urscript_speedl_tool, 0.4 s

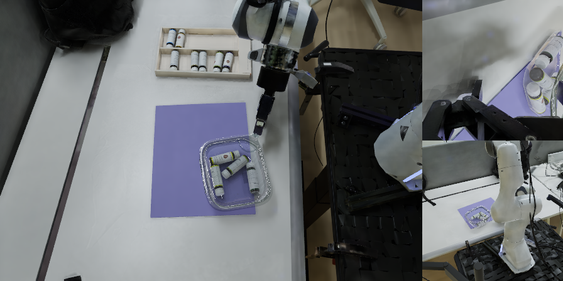R 124 806 444, -22 69 -69, -21 -72 -66, 81. Camera 842, 0 89 46, 100 0 0

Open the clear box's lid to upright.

speedl(in_tool([-0.028, 0.080, -0.050, 0.00, 0.00, 0.00]), a=5)
rq_move(0)
